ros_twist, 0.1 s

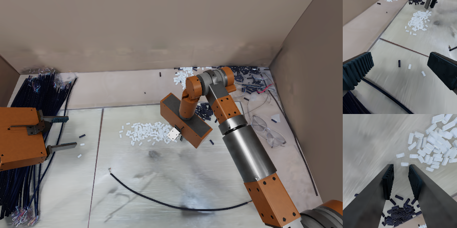R 581 -77 24, -1 0 -100, 75 67 -1, 23. L 584 284 74, 31 -68 -66, -91 -42 0, 88. Camera 379 -3 615, 43 -7 -90, -5 -100 5

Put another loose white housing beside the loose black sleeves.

right_twist: {linear: {x: 0.014, y: 0.007, z: 0.019}, angular: {x: -0.02, y: -0.05, z: 0.02}}
right_gripper: {position: 0.024}
left_twist: {linear: {x: -0.004, y: 0.004, z: 0.013}, angular: {x: 0.00, y: 0.00, z: 0.00}}
left_gripper: {position: 0.088}
